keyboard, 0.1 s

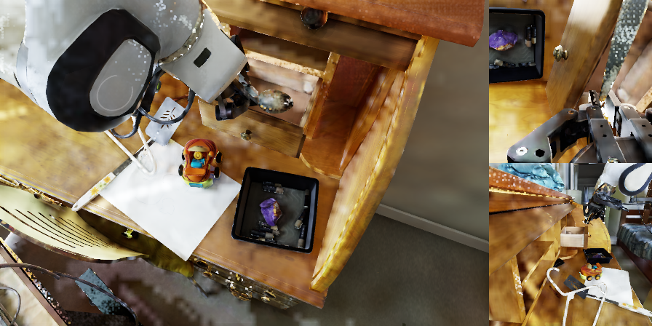R 6 414 338, 43 87 24, 5 -29 96, 8. Camera 700, -1 89 46, 100 1 0

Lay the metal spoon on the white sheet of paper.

> a11 f8 s6 k1 j1 x8
